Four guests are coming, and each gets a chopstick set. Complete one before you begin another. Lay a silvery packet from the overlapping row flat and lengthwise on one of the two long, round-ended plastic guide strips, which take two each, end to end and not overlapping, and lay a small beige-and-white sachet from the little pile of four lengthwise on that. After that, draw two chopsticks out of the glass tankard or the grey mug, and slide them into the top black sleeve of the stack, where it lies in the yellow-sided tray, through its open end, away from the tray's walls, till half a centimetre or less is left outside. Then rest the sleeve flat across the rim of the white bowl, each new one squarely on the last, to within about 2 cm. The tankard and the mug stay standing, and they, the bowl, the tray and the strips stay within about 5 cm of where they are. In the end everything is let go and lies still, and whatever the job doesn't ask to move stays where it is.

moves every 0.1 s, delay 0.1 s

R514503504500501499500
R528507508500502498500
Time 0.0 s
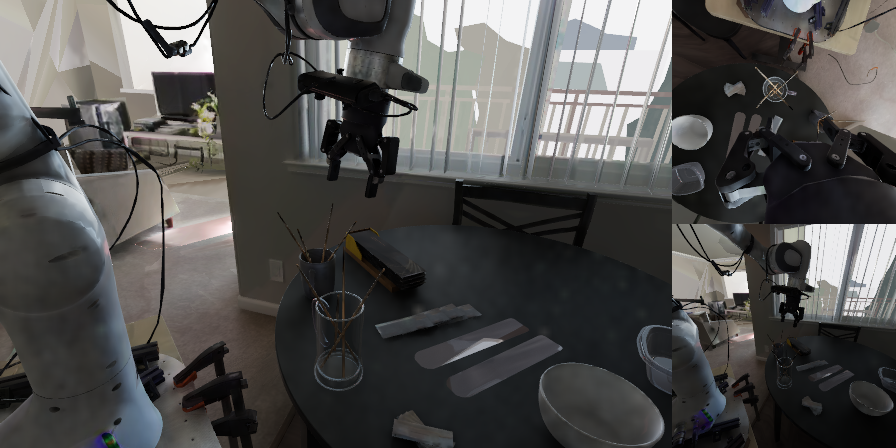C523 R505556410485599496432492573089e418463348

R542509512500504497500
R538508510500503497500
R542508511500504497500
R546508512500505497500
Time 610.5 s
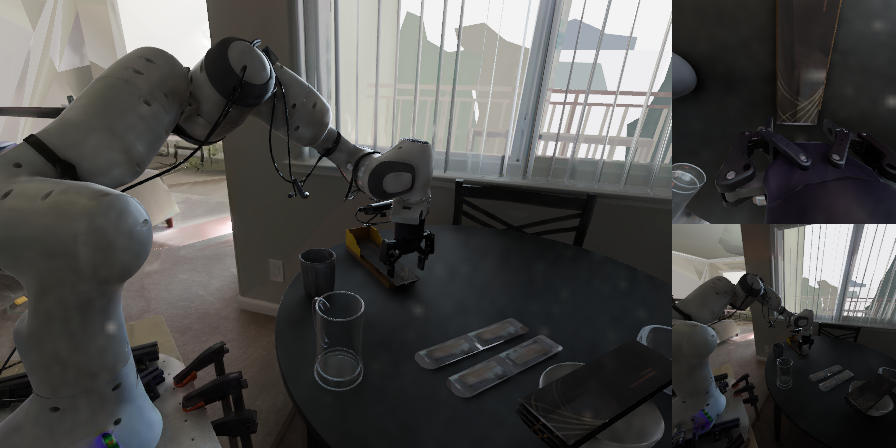C523 R546633470501600499591500541089e451516418

R501512505
R502512505
R503512505
R504509506
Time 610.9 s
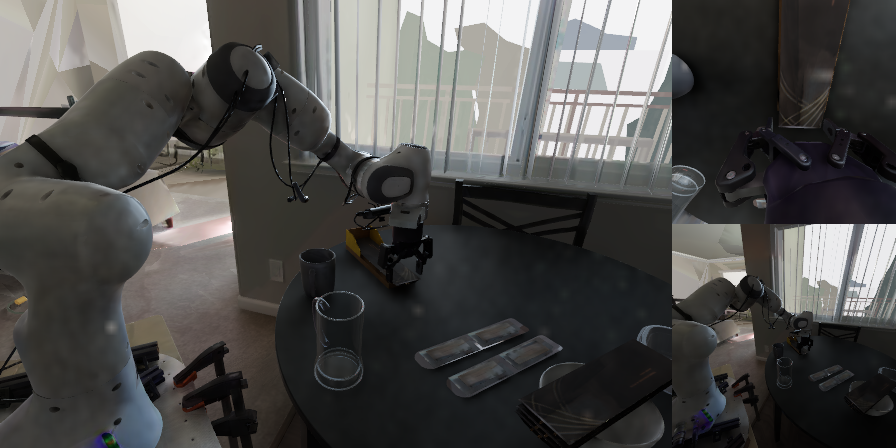C523 R545636470500600497591501542089e451518418

R505506506503501500500
R505504507504501500500
R505502507504501500500
R504502506504501500500
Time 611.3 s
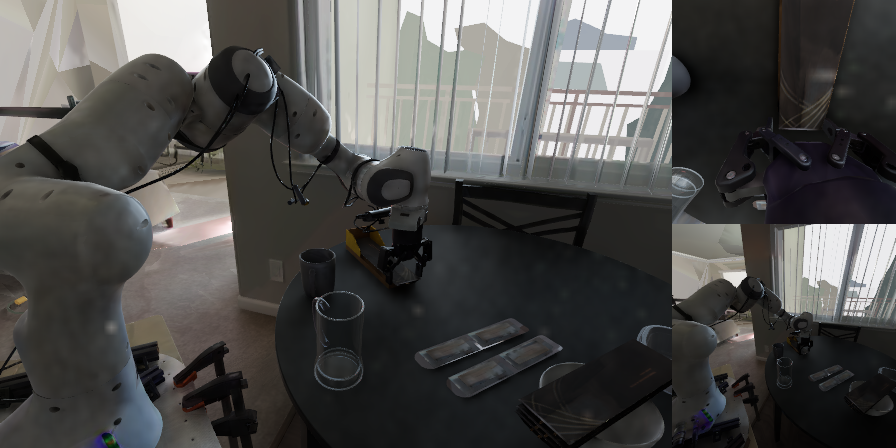C523 R545637470500600496591501542089e452519419

R504502506504501500500
R503502505503500500500
R502501504
R501500503
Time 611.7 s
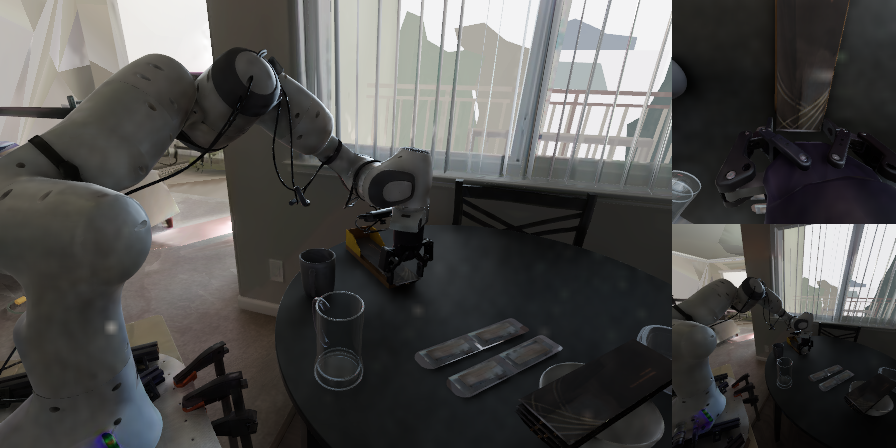C523 R546638471500600498591501541089e453519418

R500499502
hold
hold
hold
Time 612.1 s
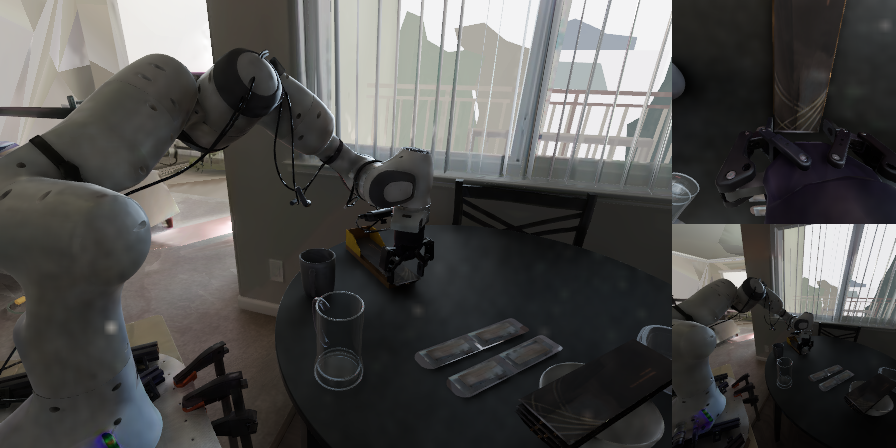C523 R546638471500600499591500541089e453519418

hold
R499500501
R498500502
R499500502
hold
hold
hold
hold
R499500499
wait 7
R499501498
R499501498
R499500498
hold
hold
hold
hold
hold
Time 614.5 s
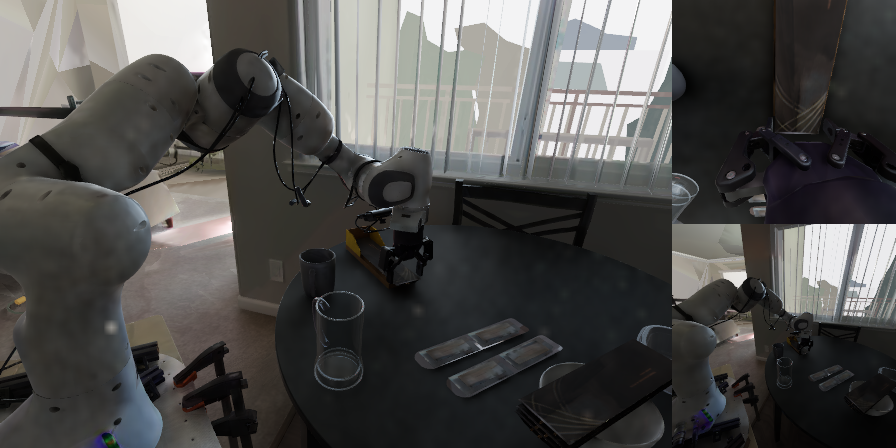C523 R546638472500600500591500542089e453520418

hold
hold
R500500499
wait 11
R500499501501501500460
R500499501501501500460
R500499500500500500460
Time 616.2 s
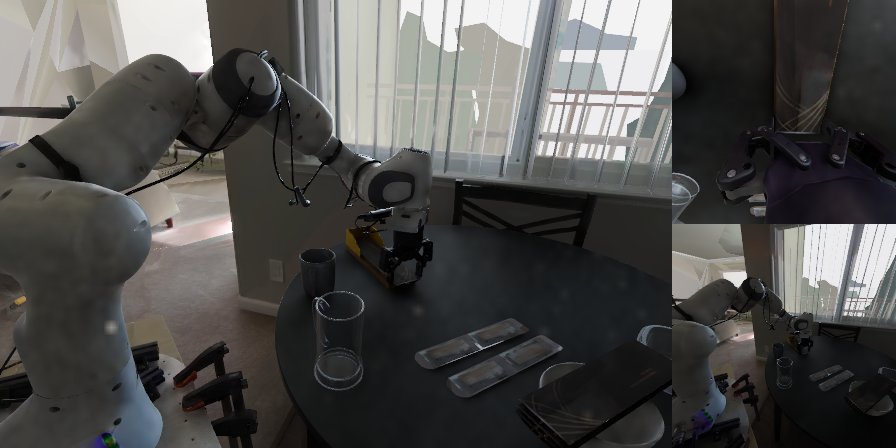C523 R546638472500600499591500541082e453520418

R500499500500500500460
R500500500500500500460
R500500500500500500460
R500488499
